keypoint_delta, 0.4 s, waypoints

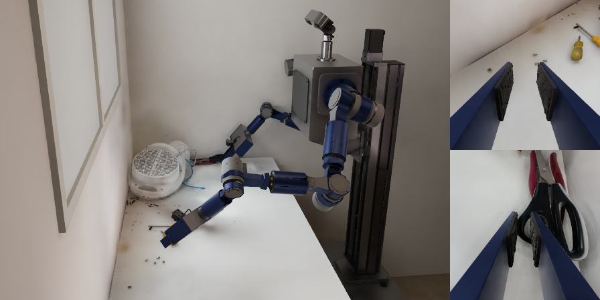R -7 831 2139, -63 77 6, -12 -17 98, 13. L -160 727 1239, -60 70 40, 55 0 84, 26. Camera 858, 0 34 94, 100 0 0

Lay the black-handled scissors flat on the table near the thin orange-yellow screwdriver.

R545492498498498513502503487 L501502502497500496502500503
